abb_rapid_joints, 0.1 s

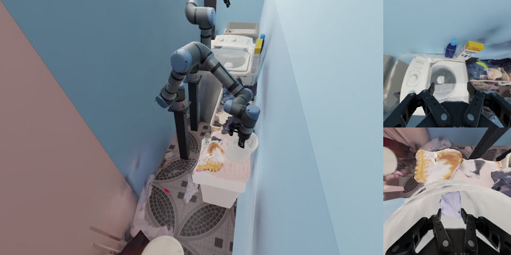R joints -112 -120 -92 -60 87 158, 530 -604 826, -7 -4 -100, 0 100 -4, 58. L joints -1 -82 -65 -124 62 90, 266 589 1343, 47 -2 -88, -2 -100 1, 88. Camera 440 -1329 1738, -20 66 -73, 97 26 -4
T_ROB_R: MoveAbsJ [-111.9,-120.5,-92.2,-60.2,86.8,157.7], vmax, fine, tool0;
T_ROB_R: g_MoveTo 57.5;
T_ROB_L: MoveAbsJ [-0.9,-81.9,-64.5,-124.3,62.1,89.7], vmax, fine, tool0;
T_ROB_L: g_MoveTo 87.6;

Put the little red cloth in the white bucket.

T_ROB_R: MoveAbsJ [-111.1,-114.5,-82.1,-76.4,86.8,158.6], vmax, fine, tool0;
T_ROB_R: g_MoveTo 58.4;
